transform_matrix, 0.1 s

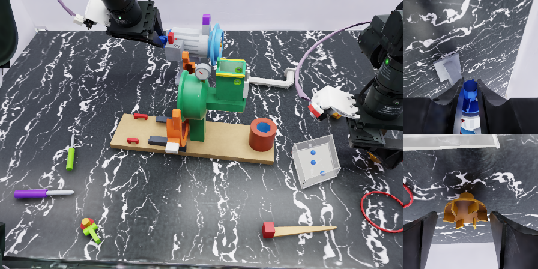R 280 -313 41, -1 0 -100, 100 -9 -1, 76. L 529 145 108, 50 -7 -86, 85 -12 50, 18. Camera -104 -8 483, 67 5 -74, 6 -100 -2
right matrix: 0.090 0.996 -0.010 0.280 0.996 -0.090 -0.002 -0.313 -0.002 -0.009 -1.000 0.041; gripper: 0.076
left matrix: 0.138 0.855 0.500 0.529 0.990 -0.120 -0.068 0.145 0.002 0.505 -0.863 0.108; gripper: 0.018

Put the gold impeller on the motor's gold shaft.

right matrix: 0.100 0.995 -0.002 0.280 0.995 -0.100 -0.001 -0.313 -0.001 -0.002 -1.000 0.040; gripper: 0.072
left matrix: 0.151 0.856 0.495 0.528 0.989 -0.129 -0.079 0.141 -0.004 0.501 -0.865 0.107; gripper: 0.000
